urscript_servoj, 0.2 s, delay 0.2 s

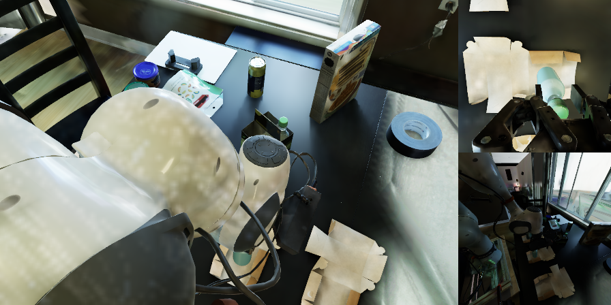R joints 6 -4 -32 -163 -7 160 -97, 333 -151 159, 1 0 -100, -98 20 -1, 44. Camera 0 -175 955, 56 14 -81, 24 -97 0
servoj([0.0995, -0.0715, -0.5524, -2.8395, -0.1141, 2.7844, -1.6951])
rq_move(126)

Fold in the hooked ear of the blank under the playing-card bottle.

servoj([-0.0338, 0.3961, -0.5343, -2.4577, 0.5534, 2.6001, -2.4032])
rq_move(255)
